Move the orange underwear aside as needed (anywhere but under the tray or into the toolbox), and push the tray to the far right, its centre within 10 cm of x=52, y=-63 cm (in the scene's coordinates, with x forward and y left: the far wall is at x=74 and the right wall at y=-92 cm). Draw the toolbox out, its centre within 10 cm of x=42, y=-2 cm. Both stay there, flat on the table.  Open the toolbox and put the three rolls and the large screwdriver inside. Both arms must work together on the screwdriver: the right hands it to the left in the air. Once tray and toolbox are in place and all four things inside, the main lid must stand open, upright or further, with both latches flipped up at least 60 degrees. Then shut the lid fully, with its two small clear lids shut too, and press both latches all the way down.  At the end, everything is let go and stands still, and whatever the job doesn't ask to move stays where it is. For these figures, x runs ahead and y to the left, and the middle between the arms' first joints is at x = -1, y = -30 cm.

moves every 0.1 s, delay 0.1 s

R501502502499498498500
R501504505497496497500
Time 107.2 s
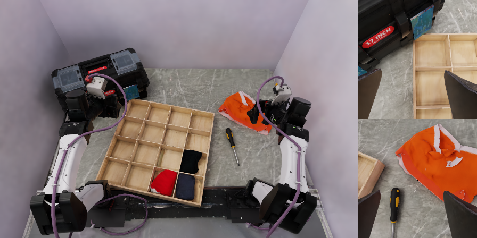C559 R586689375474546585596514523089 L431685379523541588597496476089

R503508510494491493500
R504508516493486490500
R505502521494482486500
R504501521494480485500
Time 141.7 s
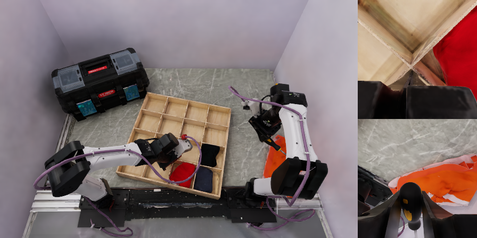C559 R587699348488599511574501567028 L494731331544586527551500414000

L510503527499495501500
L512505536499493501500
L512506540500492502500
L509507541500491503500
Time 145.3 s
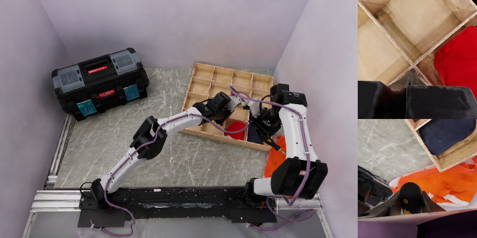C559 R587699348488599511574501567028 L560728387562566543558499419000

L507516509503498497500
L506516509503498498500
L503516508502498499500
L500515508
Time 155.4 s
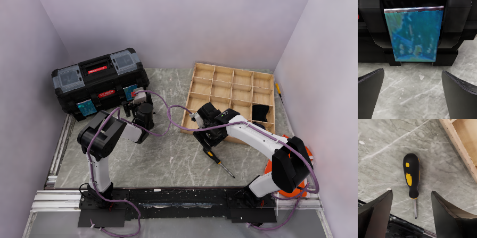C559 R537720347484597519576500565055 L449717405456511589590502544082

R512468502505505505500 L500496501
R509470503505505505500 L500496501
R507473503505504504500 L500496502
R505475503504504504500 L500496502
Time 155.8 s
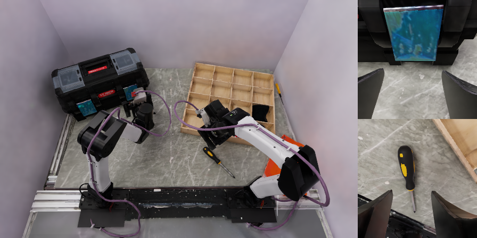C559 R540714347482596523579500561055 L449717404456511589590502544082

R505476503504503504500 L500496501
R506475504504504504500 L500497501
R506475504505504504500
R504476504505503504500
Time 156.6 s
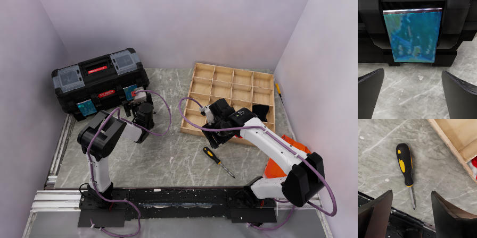C559 R542710347481594527581500559055 L449717405456510589590502544082

R501483504503502503500
R501486503502501503500
R500492500
R501497499
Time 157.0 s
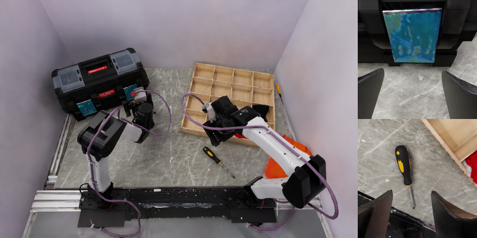C559 R543706349479593530582500558055 L449717405456510589590502544082

hold
hold
hold
hold
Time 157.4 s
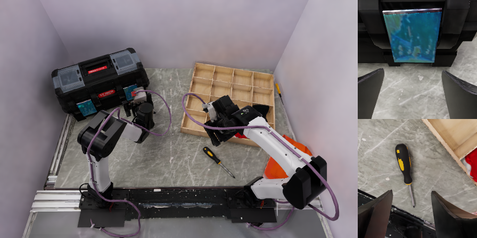C559 R543706348479593529582500558055 L449717405456510589590502544082

hold
L498497504
L496495509
L493494515
L492496518
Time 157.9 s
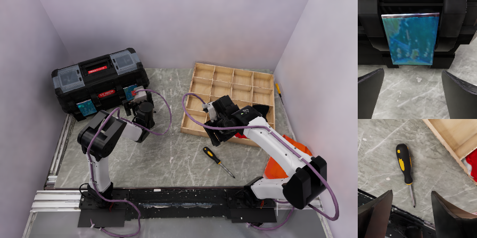C559 R543706348479593529582501558055 L449715406456509589590500544082

L489500518
L490506515497501502500
L493511512496502502500
L495515511495502503500
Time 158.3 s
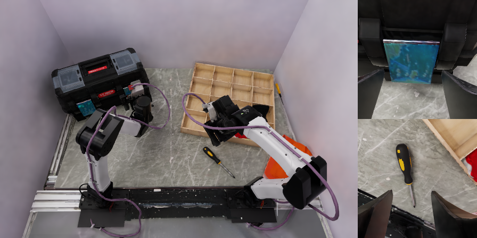C559 R543706348479593529582501558055 L447711411455507589589496546082

L495518510495502503500
L495519509494502504500
L495519508494502504500
L495518509495502503500
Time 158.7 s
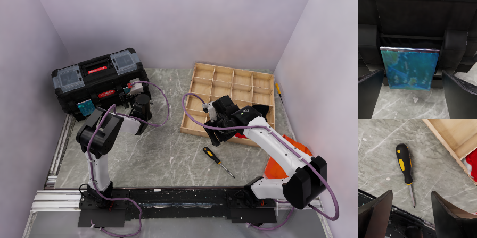C559 R543706348479593529582501558055 L446711414455507589589496545082

L496517507495502503500
L496517505495502503500
L497517503495502503500
L498516502495502503500
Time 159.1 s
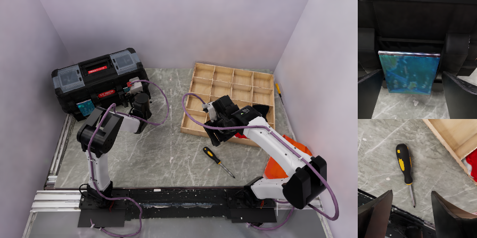C559 R543706348479593529582501558055 L445711415455507589589496545082

L498516502495502503500
L497516502495501503500
L497515502495501503462
L498511501497501502462
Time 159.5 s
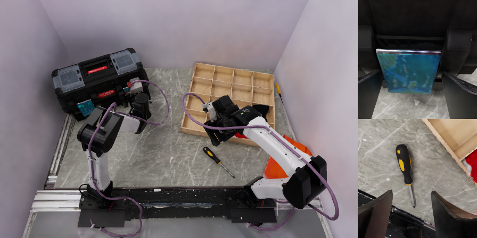C559 R543706348479593529582501558055 L445713416456509589590499544077

L500504500499501501473
L502503501499501500481
L502503501499501500481
L502503500499501500481
L502502500
L502502501
L501502500
L502502500
L502502500
L501502500
L501502500
L501502500
L501502500
L501502500
L501502500
L501502500
L501502500
L504502497498501500490
L506502494496501499490
L512502486492502497490
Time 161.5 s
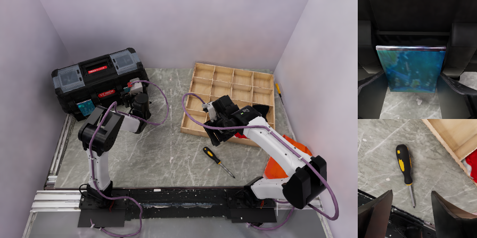C559 R543706349479593529582501558055 L444714416455510589589500545065

L518503478487502496490
L521503471484502494490
L526503465483501494490
L529502462483501494490
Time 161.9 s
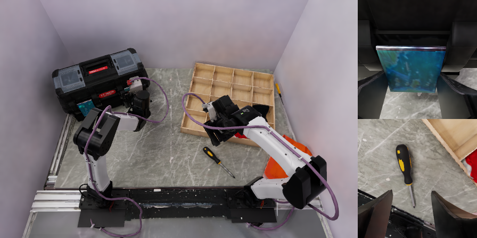C559 R543706349479593529582501558055 L446714413457520588590501543065

L529502460483501494490
L527501460483500493490
L525501460483499493490
L524501459482499493490
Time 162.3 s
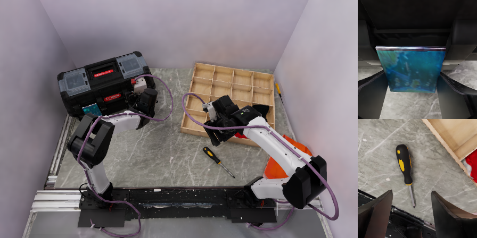C559 R543706349479593529582501558055 L454714405461537584591503541065

L524500459483499493490
L523499457483500493490
L524499457483500493490
L524498457483500493490
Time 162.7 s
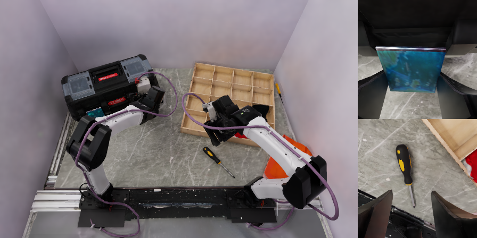C559 R543706349479593529582501558055 L460714398465553577592503539065

L524498457483500493490
L524497457483500493490
L524497459483500493490
L524496461483499493490
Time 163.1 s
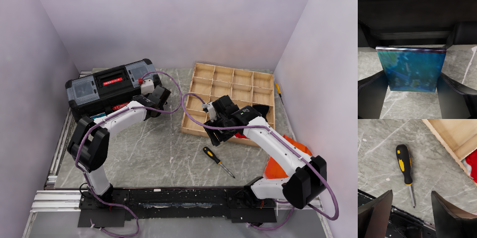C559 R543706349479593529582501558055 L467713388471569567593504537065

L524495464484499493490
L524495465485498493490
L525495465485499493490
L525494465485499492490
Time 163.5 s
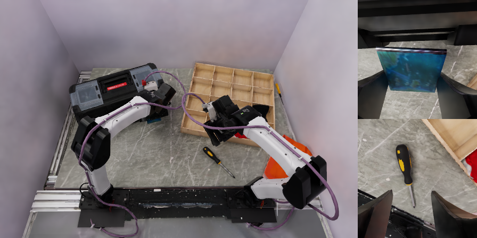C559 R543706349479593529582501558055 L473712379476581553594505535065

L524494468486499493490
L520494474489498494490
L519495477491498494490
L517495480493498495490
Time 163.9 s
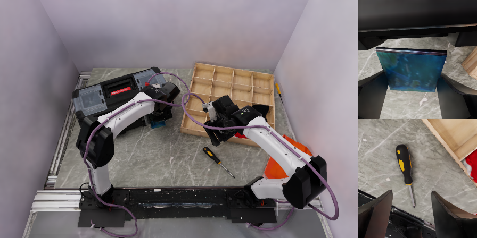C559 R543706349479593529582501558055 L478710372481590540594505533065

L516495482495498495490
L516495484496498495490
L515495486496498496490
L514495490498498496490
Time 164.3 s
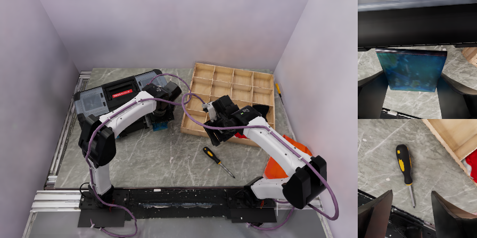C559 R543706349479593529582501558055 L481710368483593532594505532065

L514495490498498496490
L514495490499498496490
L514495490499498496490
L513496492500498497490
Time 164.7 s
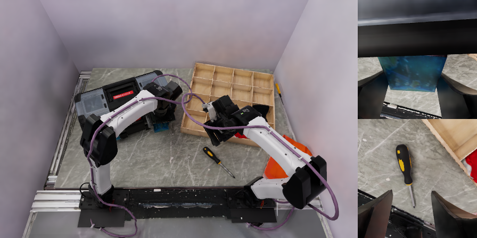C559 R543706349479593529582501558055 L482709366485595528594505532065

L512496494501498497490
L511496495502498497490
L510496496502498498490
L510496496502498498490
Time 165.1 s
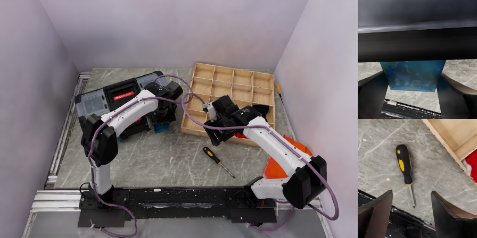C559 R543706349479593529582501558055 L483709365486595526594505532065

L509496497502498498490
L506496500503498498522
L503496504503498498522
L501496506504499498519
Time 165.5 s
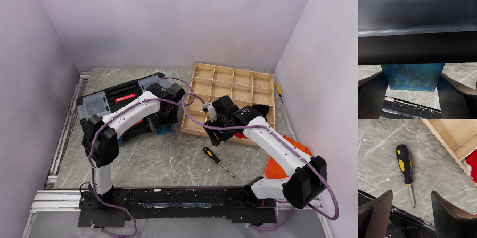C559 R543706349479593529582501558055 L486709362487596524594504534075

L495496510505501501500
L493496511505502502500
L492496510505502503500
L493496507504502503500
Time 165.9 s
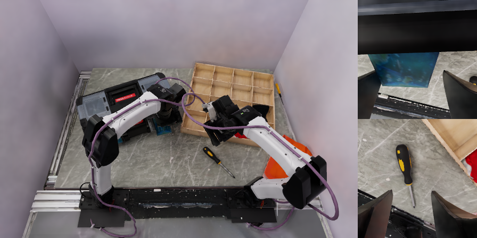C559 R543706349479593529582501558055 L488709362490597524594501535085

L493497506503502503500
L494497504502501502500
L496497502
L497497501
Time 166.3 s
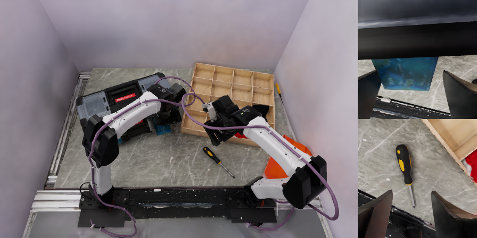C559 R543706349479593529582501558055 L487709363488596527594503533085

L498498501
hold
hold
hold
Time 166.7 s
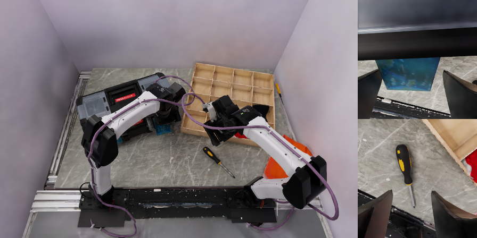C559 R543706349479593529582501558055 L486708364488595528594502534085

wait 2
R496499500503501501500 L502492496
R493498500506502503500 L503483494
R486495500512504506506 L499470487501500501500
R480492500517505509506 L495464480502499502500
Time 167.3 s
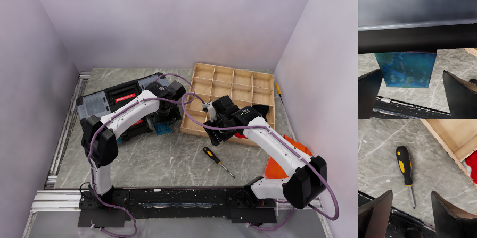C559 R542706349478593531582500557056 L487705365489595529594500534085

R480490501517506509500 L491471478501499504500
R479488505518507510505 L479481475505498506500
R479489507518509510500 L467493476509497508500
R480491506517509510500 L461503477510496509500
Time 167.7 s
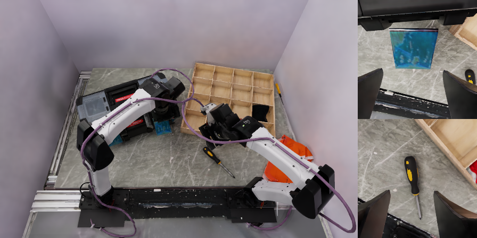C559 R537704347473586544583498556063 L484695361488593534594499534085

R480489506518509510500 L459506481513496509500
R480487509519510511500 L462508487516496508500
R480486509520509512500 L463512489516496508500
R480486509520509512508 L462511489517496508500
